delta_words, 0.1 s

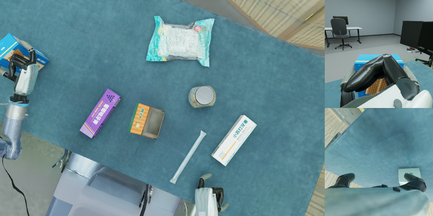R 191 1021 -235, 59 79 16, -47 18 86, 99, tips -12 74 131, -25 161 133, -25 77 86, -40 78 73, -56 70 69. L -486 894 219, -65 11 75, 75 -2 66, 94, tips 11 71 132, 25 152 141, 32 71 99, 44 75 81, 57 70 67. Camera 1086, 0 100 5, 100 0 0

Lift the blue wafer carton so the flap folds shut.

R right 0 open 4t500501500i500499500 L right 7 down 9 near 9 tipnear 1 close 45t500500500i500499500
